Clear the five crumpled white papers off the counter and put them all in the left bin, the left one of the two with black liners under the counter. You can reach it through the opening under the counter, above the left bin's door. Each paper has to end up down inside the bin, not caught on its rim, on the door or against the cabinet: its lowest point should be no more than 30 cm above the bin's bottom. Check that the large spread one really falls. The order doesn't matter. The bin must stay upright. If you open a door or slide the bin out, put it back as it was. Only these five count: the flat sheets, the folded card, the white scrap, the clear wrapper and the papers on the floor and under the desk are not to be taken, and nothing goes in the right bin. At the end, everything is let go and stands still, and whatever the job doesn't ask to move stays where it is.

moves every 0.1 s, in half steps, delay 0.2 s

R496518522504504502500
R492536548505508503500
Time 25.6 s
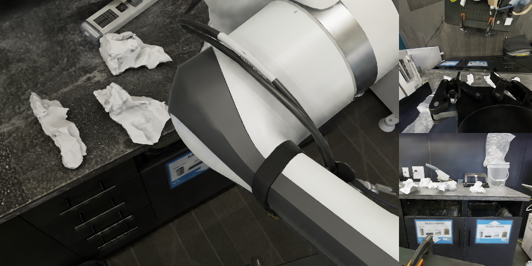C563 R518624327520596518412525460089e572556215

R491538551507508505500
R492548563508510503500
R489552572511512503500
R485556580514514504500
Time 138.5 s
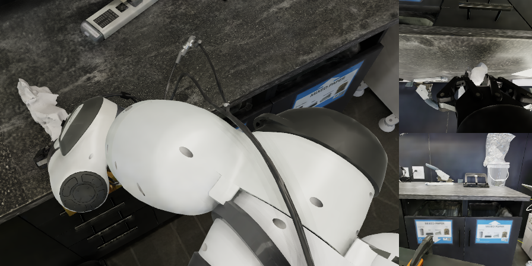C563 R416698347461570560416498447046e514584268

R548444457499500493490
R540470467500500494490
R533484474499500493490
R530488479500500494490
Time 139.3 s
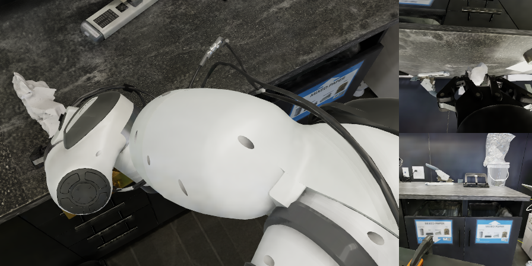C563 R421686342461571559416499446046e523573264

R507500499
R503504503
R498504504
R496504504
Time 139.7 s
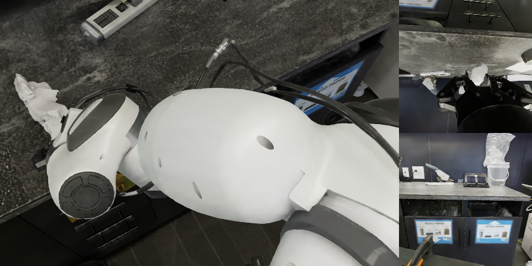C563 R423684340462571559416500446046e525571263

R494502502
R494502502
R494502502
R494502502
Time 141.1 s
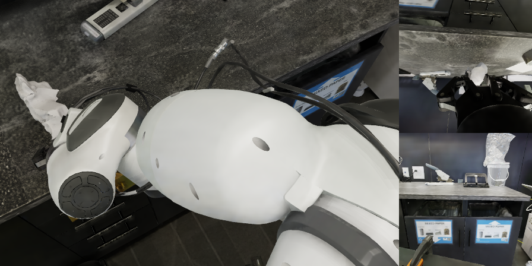C563 R423685341462571560416501446046e524571263

hold
R530500495489498502490
R559500488477496504490
R562500488479496503490
R585498484476494503490
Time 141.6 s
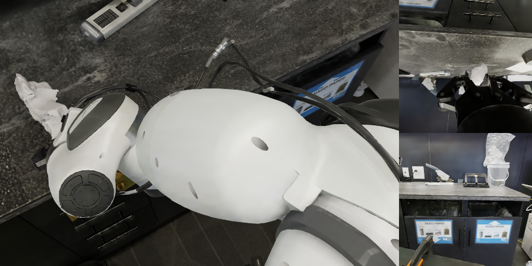C563 R423685340461572558416499446046e525571263

R595492474474494504490
R608490465471492504490
R591488467479494503490
R594488464480496502490
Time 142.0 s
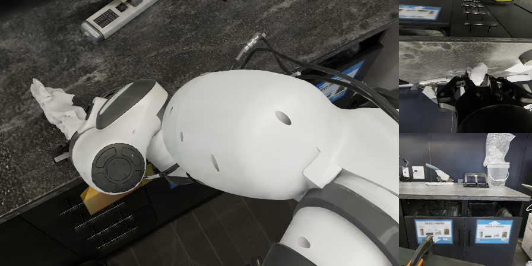C563 R432687340459577549417490445046e528570266

R596488457481496503490
R605492452480496505490
R589490458484496503490
R590488457486498502490
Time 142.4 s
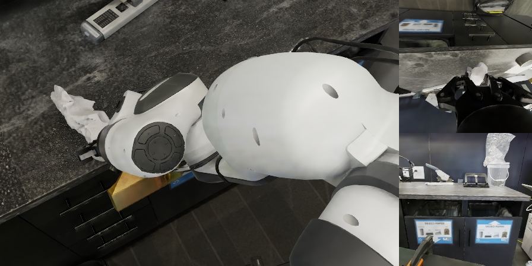C563 R444687338457581540418483446046e535566267

R593488452487498501490
R602488446487500501490
R585488454492498500490
R589486453492500500490
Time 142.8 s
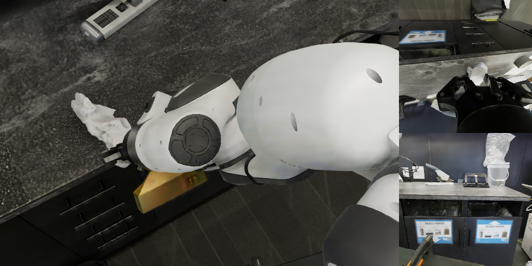C563 R455688334456583534417478449046e541563266

R591488449493502498490
R601490445493504498490
R582488451494502500490
R585488451496504498490
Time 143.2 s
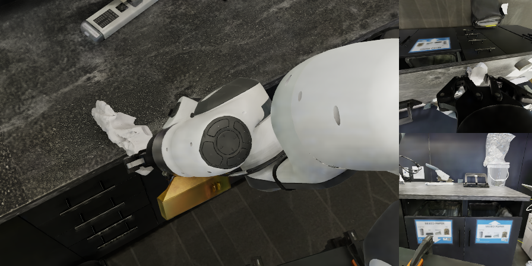C563 R466689330458585531416477451046e547560264

R591492451496504496490
R601496448498506494490
R586496458499504496490
R587500460499506493490
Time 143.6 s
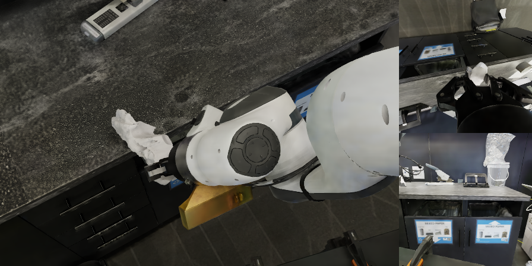C563 R477689325460587529414476455047e554558262

R591508461499506493490
R601516461499508490490
R583510467500506492490
R579520475498506491490
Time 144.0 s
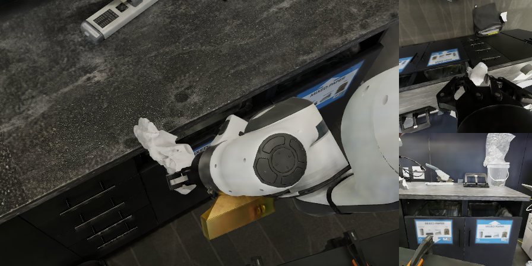C563 R488692321464589528412476460047e560556260

R578530482496506490490
R584544486494508487490
R569536487495504488490
R561550496494504487490
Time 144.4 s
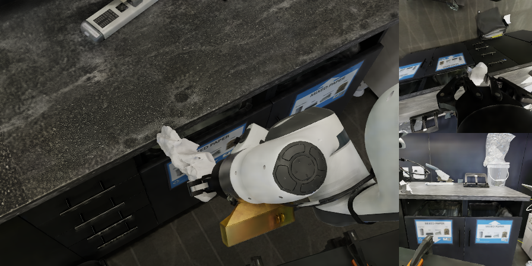C563 R499696319468591527409479465046e563555259

R558562505492504485490
R560576513491504484490
R546564513494502487490
R533568522496500487490
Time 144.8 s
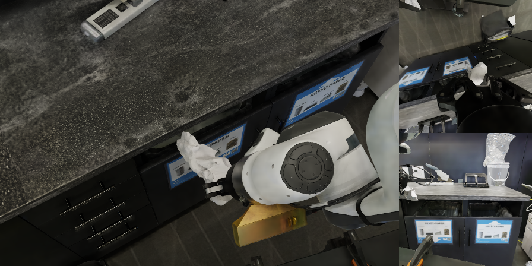C563 R507703319475594525406483470046e561557262

R518574527495500486490
R507558520502498493490
R508568525503500492490e512540589
R505550520e521532572
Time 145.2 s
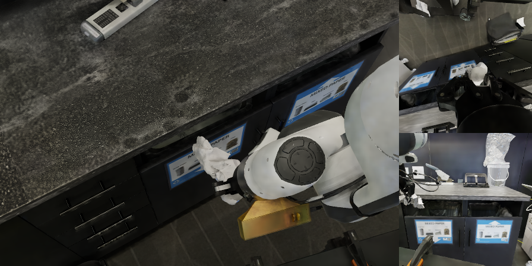C563 R513712322483596522404489472046e555560270

R499554544510504499490e527538578
R489560560516506499490
R479570567518506500490
R475556547513504499490
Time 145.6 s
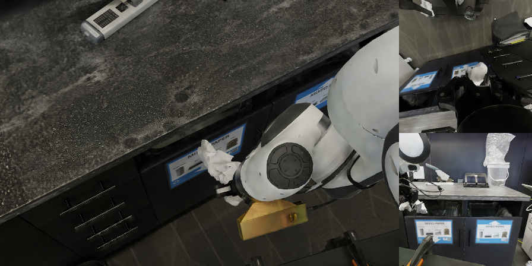C563 R516721325487596524404494472046e555565280

R466554549515502502490
R466550558520500504490
R467542556521500505490
R465542563524502506490
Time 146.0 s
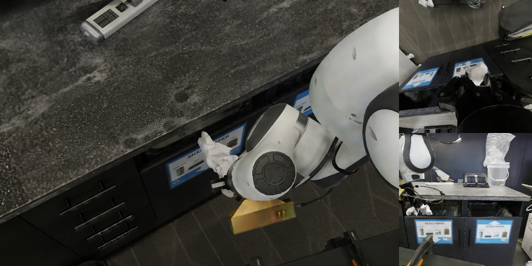C563 R514730333490594532403498474046e555572289

R462544569527502506490
R463536560522500507490
R457536563524500508490e514550549
R454536568526500509490e518556553
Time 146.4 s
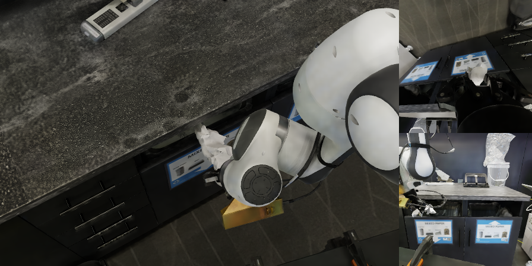C563 R510737342490589544403502475046e554578296

R460528560524500508490
R455530564525500510490
R451528571528502510490
R452522564525500510490e516556542
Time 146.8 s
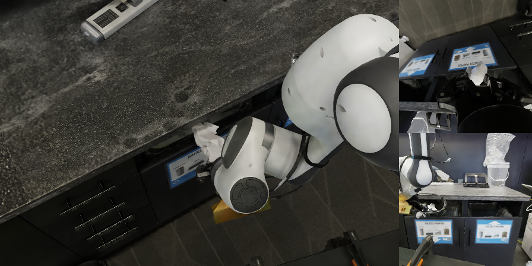C563 R506743351489583555403503475046e554586303

R447522566526500511490e516562542
R446522572528500510490
R454516565525502510490
R449516569525502510490
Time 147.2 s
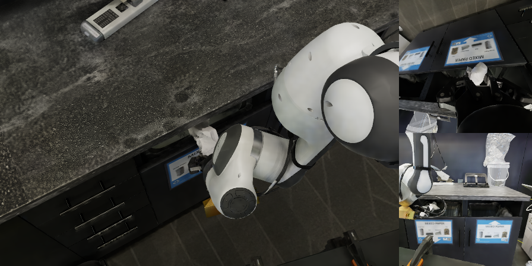C563 R500747361488575565403505476046e554594308

R443514575526502511490e505570533
R445508568523500511490e506562527
R442508570523500511490
R446508569522502510490
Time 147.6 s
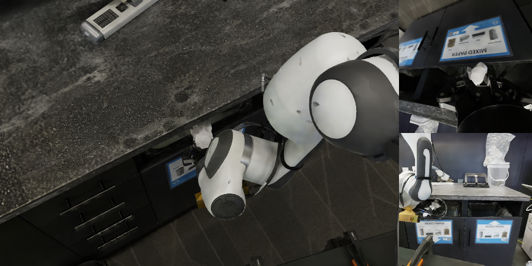C563 R496751371487566574403506478046e553603312

R449504569522502510490
R456500550517500507490
R458498543515500508490
R460494539514498506490
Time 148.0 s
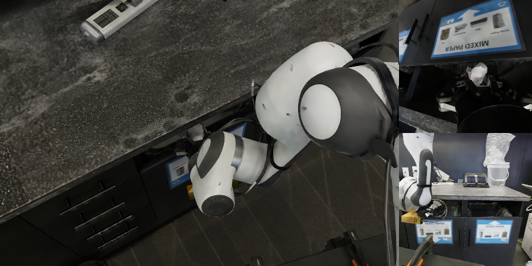C563 R491754380486558581402505480046e552611315

R462490539514498506490
R465490536512498505490
R470488532511500506490
R471488528511500506490
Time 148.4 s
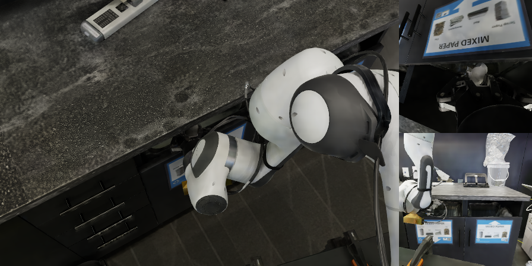C563 R487755384486554583402505480045e550616316

R473488527510498505490
R473488527510498505490
R474488525510498505490
R479486521510498505490
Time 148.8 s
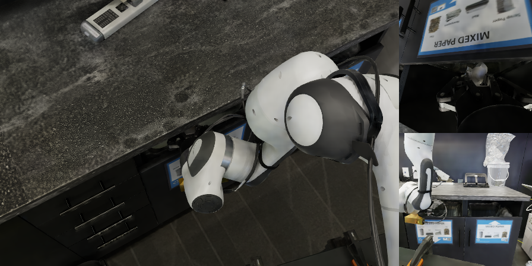C563 R485756387486551585402505481045e549619317

R482484516508498503490
R484484512507498505540e488496495
R485482510505498503540
R485480510505498503540
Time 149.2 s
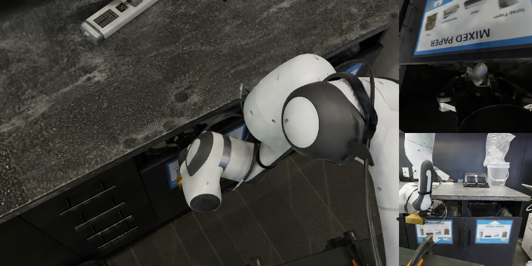C563 R484757389486549586402505481045e549621317

R485480508504498504536
R490482506504498504526
R494486505503498503516
R500488503501500501506
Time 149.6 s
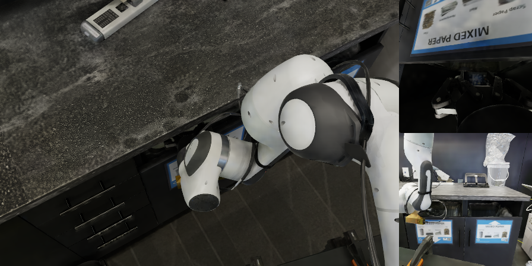C563 R483756390485548586402504481077e548621316

R501490501
R501492499
R502496496
R503498495
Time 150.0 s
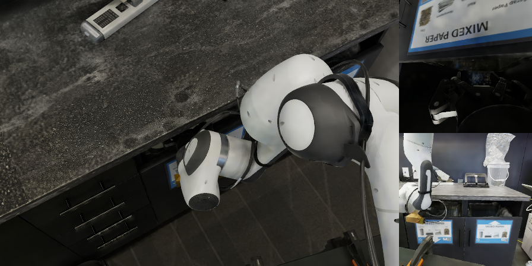C563 R482755391484547587402503480089e547621316

R503500495
R503500495
R503500495
R503500497
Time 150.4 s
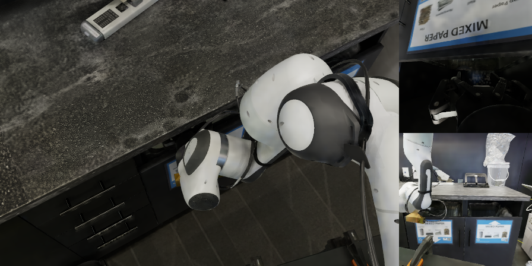C563 R482754391484547587402503480089e547621316

hold
hold
hold
hold
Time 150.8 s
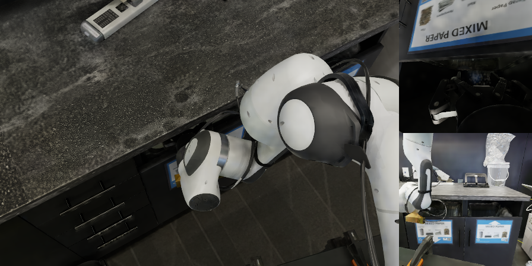C563 R482754390484547587402504480089e547620316

R518494476499504499500
R534488451496506496500
R533486452497504497500
R541478444496504496500
R549470440495504497500
R548472446495504497500
